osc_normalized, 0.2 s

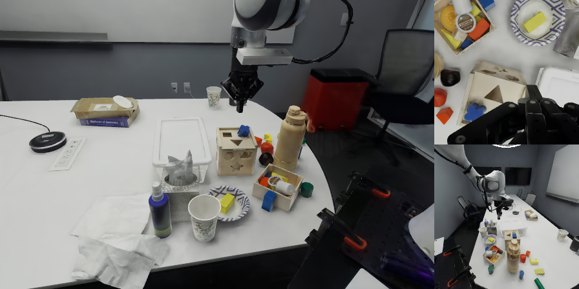R 542 19 311, -3 6 -100, 44 90 4, 0. Camera 160 535 605, 56 -62 -56, -72 -69 4

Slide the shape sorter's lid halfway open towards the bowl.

[0.072, -0.065, -0.074, -0.005, -0.008, -0.060, 1.00]
